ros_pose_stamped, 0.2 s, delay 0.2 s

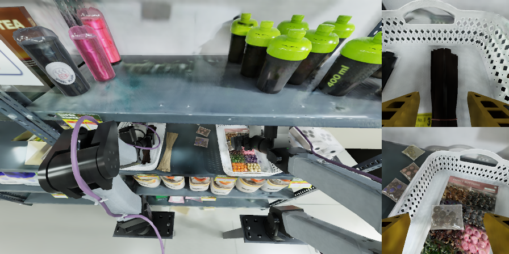R 329 -165 120, 75 28 -60, 33 -94 -2, 85. L 379 312 48, 86 2 -51, 2 -100 0, 52. Camera -40 55 603, 66 3 -75, 3 -100 -1
right_pose: {position: {x: 0.3291, y: -0.1651, z: 0.1202}, orientation: {x: -0.882, y: -0.146, z: -0.439, w: 0.086}}
right_gripper: {position: 0.0849}
left_pose: {position: {x: 0.3793, y: 0.3120, z: 0.0477}, orientation: {x: -0.869, y: -0.009, z: -0.495, w: 0.006}}
left_gripper: {position: 0.0517}

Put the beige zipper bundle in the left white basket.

right_pose: {position: {x: 0.3291, y: -0.1651, z: 0.1202}, orientation: {x: -0.883, y: -0.145, z: -0.439, w: 0.086}}
right_gripper: {position: 0.0844}
left_pose: {position: {x: 0.3756, y: 0.3071, z: 0.1073}, orientation: {x: -0.863, y: -0.055, z: -0.501, w: 0.040}}
left_gripper: {position: 0.0489}
